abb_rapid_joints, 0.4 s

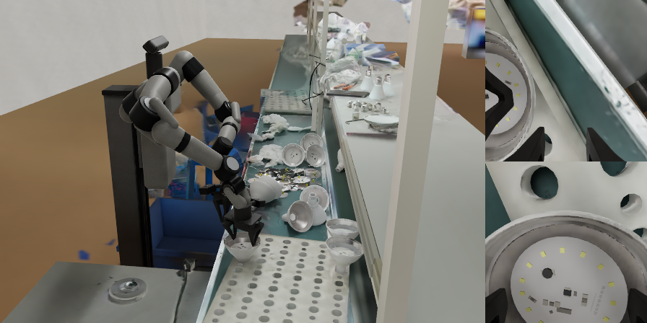R joints -40 80 -62 -105 16 29 -44, 347 -370 106, 3 13 -99, 90 -44 -3, 71. L joints -43 -10 -85 -86 -14 39 -45, 279 -300 139, -3 -47 -88, -75 60 -29, 24. Camera 482 -1755 879, -9 93 -34, 100 10 0
T_ROB_R: MoveAbsJ [-40.0,79.6,-61.8,-104.7,16.0,29.2,-44.3], vmax, fine, tool0;
T_ROB_R: g_MoveTo 70.7;
T_ROB_L: MoveAbsJ [-42.5,-10.5,-84.5,-86.0,-13.8,39.1,-45.0], vmax, fine, tool0;
T_ROB_L: g_MoveTo 24.3;

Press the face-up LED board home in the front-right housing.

T_ROB_R: MoveAbsJ [-37.9,79.4,-57.0,-96.1,21.7,18.0,-55.6], vmax, fine, tool0;
T_ROB_R: g_MoveTo 33.3;
T_ROB_L: MoveAbsJ [-39.5,-18.4,-82.7,-71.4,-16.2,32.4,-47.1], vmax, fine, tool0;
T_ROB_L: g_MoveTo 25.3;
